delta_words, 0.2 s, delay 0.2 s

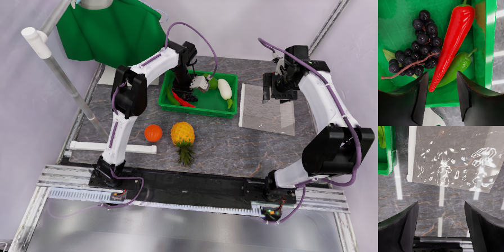R 348 643 486, 3 90 44, 100 -4 -1, 66. L -15 746 601, 27 96 -2, -33 7 -94, 38. Camera 837, 2 87 49, 100 -2 0

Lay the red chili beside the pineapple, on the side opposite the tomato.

R left 3 down 2 away 4 tipnear 1 ccw 6 tipleft 2 close 1 L right 4 down 14 near 15 tipnear 5 cw 4 close 1
